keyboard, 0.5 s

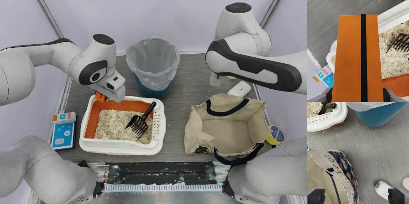R 233 617 488, 2 100 -3, 29 2 96, 77. L -242 696 438, -25 95 -17, 86 14 -49, 44. Camera 956, -2 86 50, 100 3 0

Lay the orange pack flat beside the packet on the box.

R> d1 L> a71 f21 s4 i9 q28 j6 x4
